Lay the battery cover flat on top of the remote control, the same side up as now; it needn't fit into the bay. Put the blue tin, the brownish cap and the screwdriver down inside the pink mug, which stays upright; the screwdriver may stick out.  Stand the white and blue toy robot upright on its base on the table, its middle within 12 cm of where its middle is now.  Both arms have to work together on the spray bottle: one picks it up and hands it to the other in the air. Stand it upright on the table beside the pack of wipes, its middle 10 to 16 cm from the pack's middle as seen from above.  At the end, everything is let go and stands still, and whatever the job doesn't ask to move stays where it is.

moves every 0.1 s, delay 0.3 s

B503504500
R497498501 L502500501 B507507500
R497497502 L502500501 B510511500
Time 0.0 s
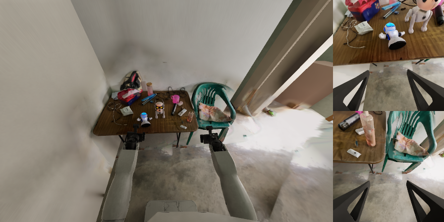C547 R589692359509564576599484502089e579657209 L441688361491563577599513501089e451657210 E500547

R497498501 B513513500
R497498501 B514514500
R497499501 B515514500
R498499501 B515514500
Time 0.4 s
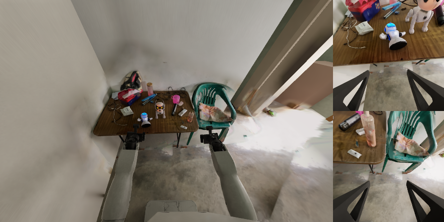C547 R588692360509564576599484502089e579657210 L440688361491563577599513501089e451657211 E500547

B515514500
B514514500
B514514500
B514514500
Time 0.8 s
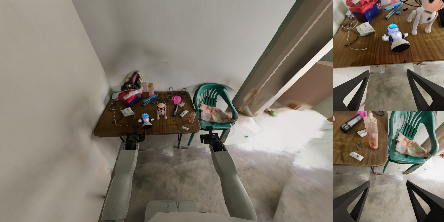C546 R590690365510564576599484501089e580654215 L442685368491563577599513501089e452654217 E500547

B514514500
B515515500
B515515500
B515515500
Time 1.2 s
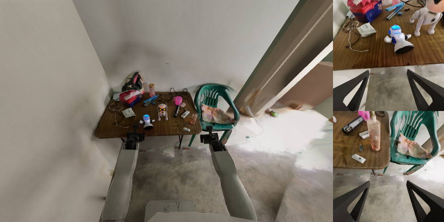C547 R589690363509564576599484501089e579654213 L441686366491563577599513501089e451654215 E500547

B514515500
B514514500
B514514500
B514514500
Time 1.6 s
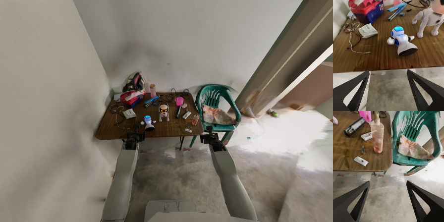C547 R592688362510564576599484501089e582652212 L444684365491563577599513501089e454652214 E500547

B515514500
B515514500
B515514500
B514514500
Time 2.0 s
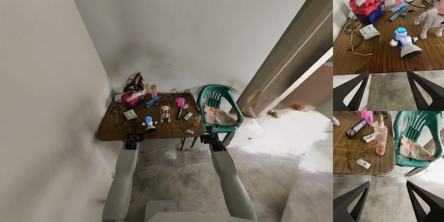C547 R587689359509564576599484501089e577654209 L440685361491563577599513501089e449654211 E500547

B514514500
B514514500
B514515500
B515515500
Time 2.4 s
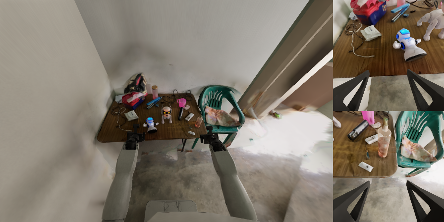C547 R587689360509564576599484501089e577654210 L439685362491563577599513501089e449654212 E500547

B515515500
B515514500
B515514500
B514514500
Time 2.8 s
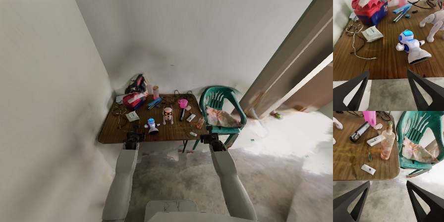C546 R588690363508564576599484503089e581655213 L440686362490563577599513503089e453655212 E500547

B514514500
B514514500
B514514500
B514514500
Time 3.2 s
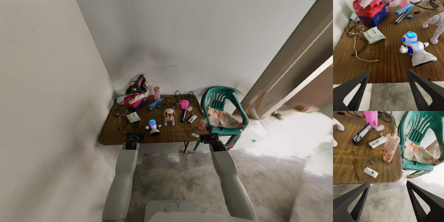C547 R586693359509564576599484501089e577657209 L438688361491563577599513501089e449657211 E500547

B514515500
B515515500
B515515500
B515514500
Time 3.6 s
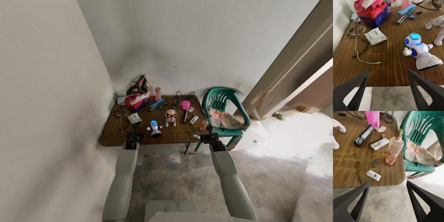C547 R586689362510564576599484501089e576653212 L439685365491563577599513501089e448654214 E500547

B515514500
B514514500
B514514500
B511511500
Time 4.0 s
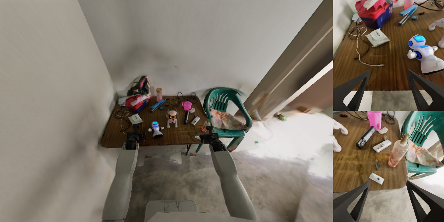C546 R587689361508564576599484503089e579653211 L439685362490563577599513502089e451653211 E500547

B508507500
B504504500
hold
hold
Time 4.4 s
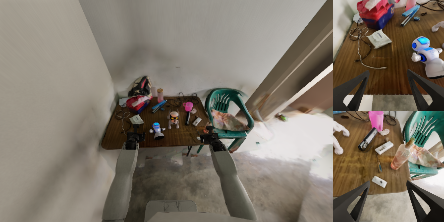C547 R592689360509564576599484501089e582654210 L444685363491563577599513501089e454654212 E500547

hold
R503503502503500501500
R506506504507500502500
R511510506511500503500
R514516505513500504500
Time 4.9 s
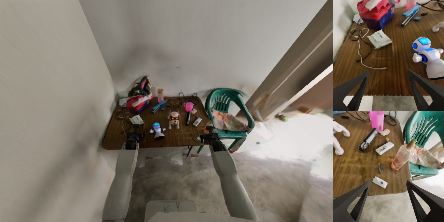C546 R588687360509563577599484501089e579652209 L440683362491563577599513501089e451652211 E500547

R514519505514499504500
R515519506515499504500
R515517507515500504500
R514515506513500504500
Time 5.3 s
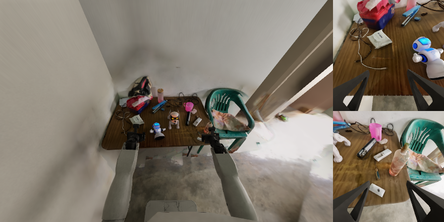C546 R593691364505545589599490500089e579652209 L440683362491563577599513501089e451652211 E500547

R510511504509500503500
R508507506508500502500
R507504507508500502500
R507503507507500502500
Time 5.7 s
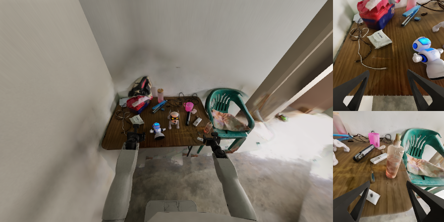C546 R598698364503532595600494499089e580652209 L440683362491563577599513501089e451652211 E500547

R506506504505500502500
R504504503504500502500
R505504503505500502500
R505503504506500501500
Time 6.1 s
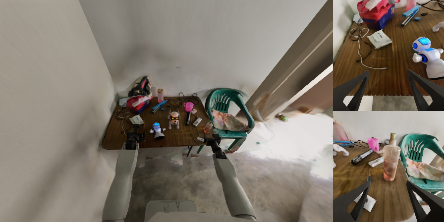C546 R600698367502522598600496499089e580652212 L440683362491563577599513501089e451652211 E500547

R505504504505500501500
R502502503
R501500502
hold
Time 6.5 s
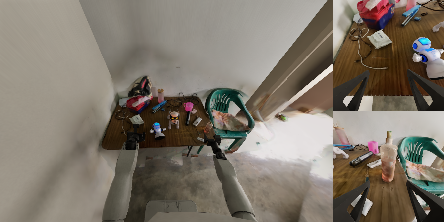C546 R602700368501516599600498499089e580652214 L440683362491563577599513501089e451652211 E500547

hold
hold
hold
hold
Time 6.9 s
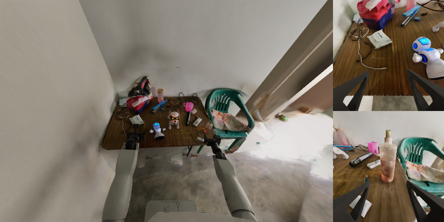C546 R602700368501515599600498499089e580652216 L440683362491563577599513501089e451652211 E500547

hold
R500499508
R501498517
R500497528
R500496532
R499497523
R498498519
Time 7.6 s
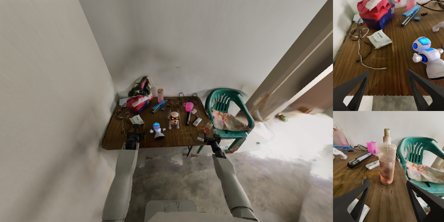C546 R603700373502515599600499498089e580651220 L440683362491563577599513501089e451652211 E500547

R499501517
R500506514
R500503513
R499500509
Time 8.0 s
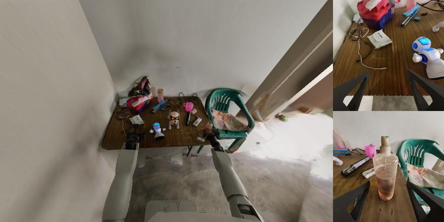C546 R603699382502514599600500498089e580650229 L440683362491563577599513501089e451652211 E500547

R498499508
R499501507
R499503507
R499501508
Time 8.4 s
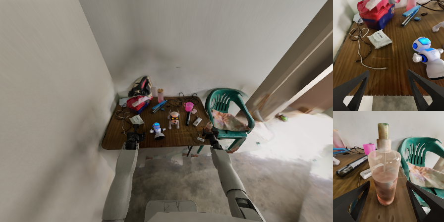C546 R603700385502514599600500498089e580649234 L440683362491563577599513501089e451652211 E500547

R499501508
R499501506
R499501503
hold
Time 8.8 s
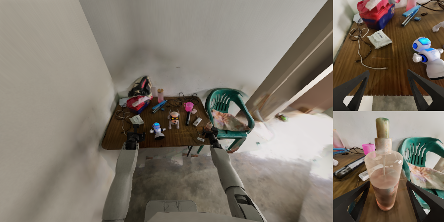C546 R603701388502514599600500498089e580648237 L440683362491563577599513501089e451652211 E500547

hold
R498501499
hold
hold
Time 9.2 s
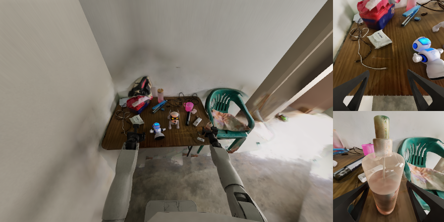C546 R603701389502514599600500498089e580648238 L440683362491563577599513501089e451652211 E500547

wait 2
R500501500500500501460
R500501500500500501460
R501500500500500500460
R501500500500500500480
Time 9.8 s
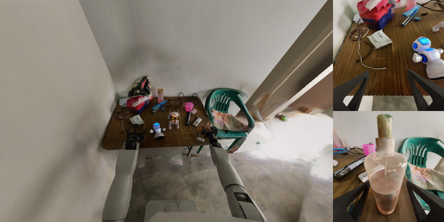C546 R603701389502514599600500499076e580648238 L440683362491563577599513501089e451652211 E500547

R501500500500500500489
R501500500500500500490
R500500500500500500490
R500488498 L507496498501504499500
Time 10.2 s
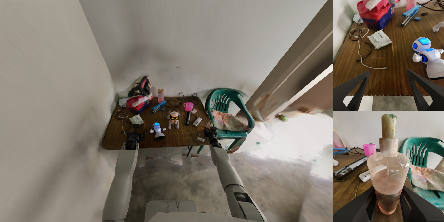C546 R602701389501514599600500499046e580648237 L440683362491563577599513501089e450652211 E500547

R500475497 L513492497501509498500
R495463495501498500490 L518489495502512497500
R491461492501497500490 L515488494502512498500
R490463491501496500490 L515488494502512498500
R480473490501493499490 L516488495503512498500
R470483490502490499490 L517488495503512498500
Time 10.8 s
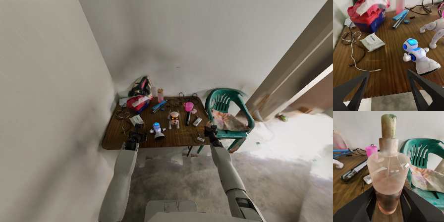C546 R599692387499517599600500501046e580650232 L447679360505561579599509487089e445651209 E500547

R464489489501488500490 L517489494502513498500
R477493492501492500490 L511493496501508499500
R478493493501493500490 L508492497502508499500
R472495491501491500490 L515490496502510498500
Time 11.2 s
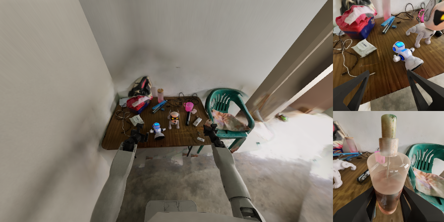C546 R590684383487516598599500513046e581651225 L456675358522558578595505470089e437650208 E500547

R466491491501488500490 L519488494502513497500
R475493494501492500490 L509491497502508499500
R477494493501493500490 L510491497502508499500
R472494492501491500490 L515490497502510498500
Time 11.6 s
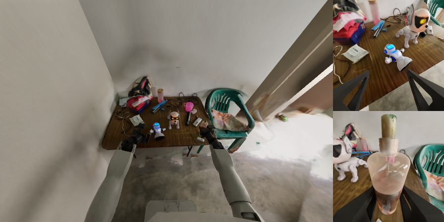C546 R578683379474516595597500526046e581651222 L462671357534556576590503457089e431648208 E500547

R464493490501488500490 L520488495502513497500
R475494493501492500490 L509489499502508498500
R477493494501492500490 L509489499502507498500
R471493492501490500490 L515488498502510498500
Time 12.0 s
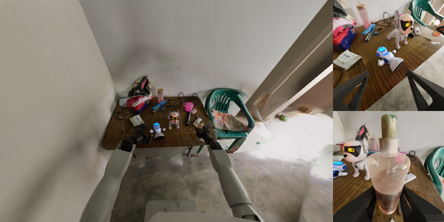C546 R566682376462516591592501538046e582651220 L468669354546553571583501445089e426647208 E500547

R465492490501488500490 L519486496503513497500
R476493494501492500490 L510489499503508499500
R477494494501493500490 L509490499502507499500
R470493493501491500490 L514489497502510498500
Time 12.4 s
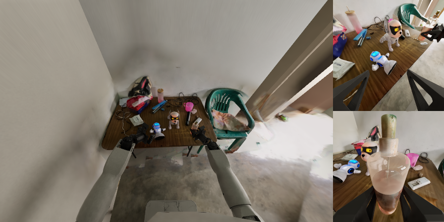C546 R555681372450517585587501550046e583651219 L474664353558550565575499434089e422645211 E500547

R464491491501488500490 L519486496503513497500
R474492495501491500490 L510490500502508498500
R477491497502492500490 L509491500502508498500
R472491495502491500490 L514490497502510498500
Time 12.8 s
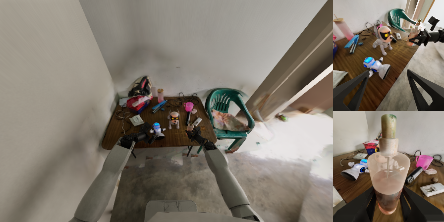C546 R543681368440517578579501561046e583651219 L480660351567546558565499424089e419644214 E500547

R465491492501488500490 L519487495502512498500
R475492495501492500490 L511489499502508498500
R476492496501493500490 L515492502502508498500
R472492494501491500490 L523496502502509498500
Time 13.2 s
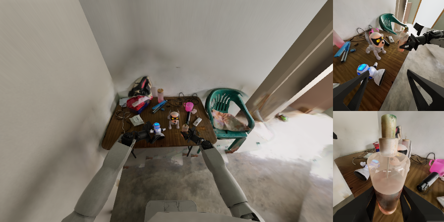C546 R532680365430517569571501571046e584651221 L486657349576543549555499416089e417643218 E500547

R463491491501488501490 L530495502502511498500
R476492496501492501490 L517493504502506498500
R484493499502495501490 L519499510502503499500
R484493499501495500490 L526507513
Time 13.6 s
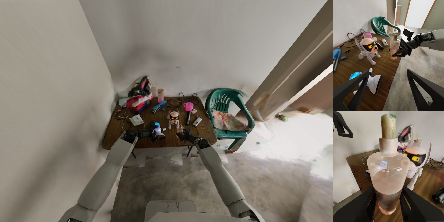C546 R521679361422518560561501579046e583651223 L494655349583540540544499410089e417642223 E500547

R482493498501494500490 L530511512
R488494499501496501490 L531507511
R496495502 L526506512
R499496502 L521506513
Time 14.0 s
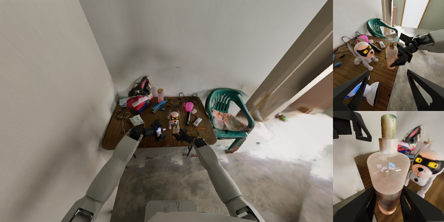C546 R514678360417518553554501584046e582650225 L503658352584539537541499409089e421643229 E500547

R500495502 L517505510
R499495501 L512503506
R499496501 L510503506
R500496501 L509503506
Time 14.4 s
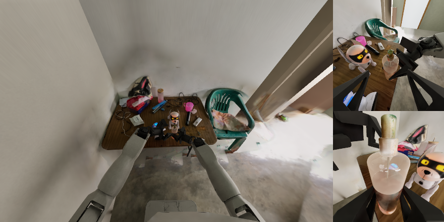C546 R513678360417517552553501584046e582650226 L511660356584539538541500409089e428645233 E500547

R500498501 L509503505
L509501503
L507502504
L507502504
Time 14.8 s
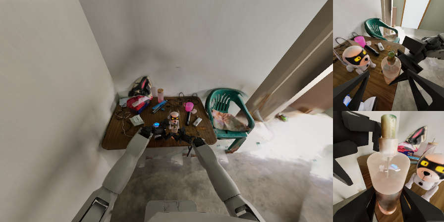C546 R513677360417516553553501585046e582650226 L515662358584539538541500409089e431645235 E500547

L507502504
L506500503
L503500502
L501499502
